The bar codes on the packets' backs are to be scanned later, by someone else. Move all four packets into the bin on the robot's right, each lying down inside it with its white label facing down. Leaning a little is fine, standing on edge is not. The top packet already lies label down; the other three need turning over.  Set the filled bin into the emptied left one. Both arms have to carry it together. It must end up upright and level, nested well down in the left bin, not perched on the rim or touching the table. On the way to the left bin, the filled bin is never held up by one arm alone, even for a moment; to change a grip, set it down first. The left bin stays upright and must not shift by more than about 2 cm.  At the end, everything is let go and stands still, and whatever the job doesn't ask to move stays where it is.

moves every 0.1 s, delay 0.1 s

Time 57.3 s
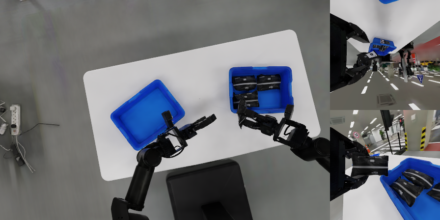C586 R581772260428559535536576447065e683713175 L551765258583527549527404506085e469722156

R520503511492511488490 L503501502502500510500
R519502511492510488490 L504500502502500510500
R517501511492510489490 L504501502502499511500
R518502512492510489490e488510509 L504500502502500511500
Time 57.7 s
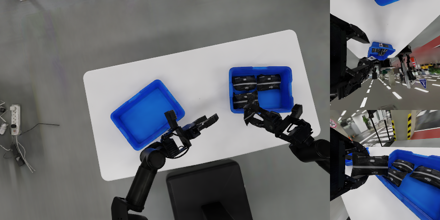C586 R593776265449578536539559429065e681714177 L552767259576540551544410505082e468721155

R517502511492510489490e485512511 L505500501502500510500
R517502513493511488490 L503501503502500510500e504504500
R518502513493511488490 L504500502502500510494e505504501
R517503512492511489490 L505500502502499510494
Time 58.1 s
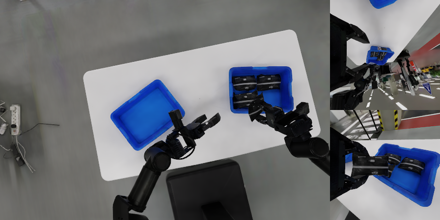C586 R601778268467588533536544418065e676717181 L552768260570549552555417503082e468721156

R519504513492511488490 L505500501502499510494
R518504513491511488490 L506501501501500510500
R519504513491511488490 L506500502501500510500
R519504514492511488490 L506499503502500510500
